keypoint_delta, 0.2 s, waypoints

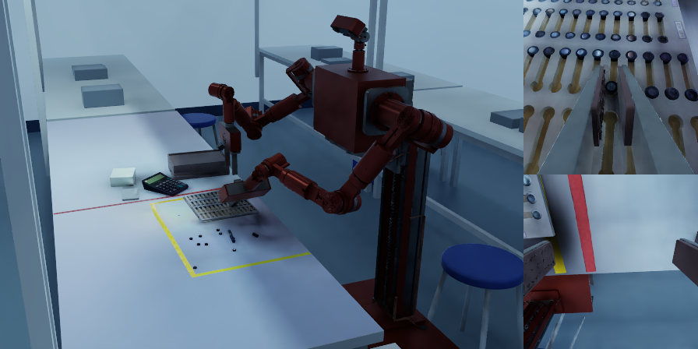R -122 768 2186, 2 100 3, -32 -3 95, 94. L -104 816 1938, -35 64 69, 90 1 44, 9. Camera 839, 0 34 94, 100 0 0

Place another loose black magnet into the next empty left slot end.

R500500500500500500500500500 L500500500493500497506500503
